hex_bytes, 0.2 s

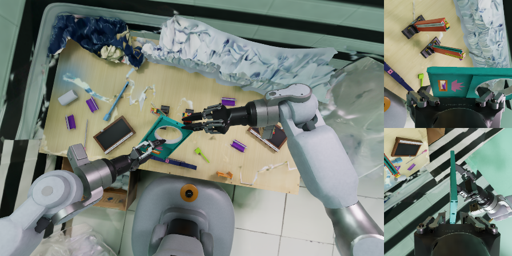R -24 550 49, -98 16 -11, -1 -63 -78, 29. L -117 639 -26, 59 75 29, 56 -64 52, 93. Camera 987, -1 100 6, 100 1 0

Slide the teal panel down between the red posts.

7FF7FC85E800800800B9F8008008008008008007D4
